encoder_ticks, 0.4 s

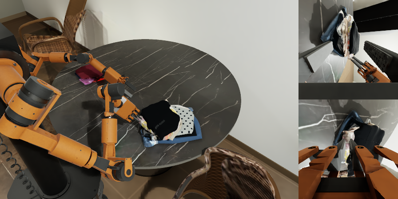R joints 128 -63 -121 -113 25 104 -50, 456 -295 134, 52 -3 -85, 85 -4 53, 9. L joints -114 -97 144 -75 -46 36 -50, 547 -153 161, 26 -87 -42, 3 -43 90, 72. Camera -84 -955 1053, 50 54 -68, 73 -68 0
3501,1330,670,759,2335,3230,1482,9,751,942,3681,1191,1523,2454,1478,72

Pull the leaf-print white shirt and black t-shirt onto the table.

3493,1309,672,758,2311,3233,1477,0,751,942,3681,1191,1523,2454,1478,72
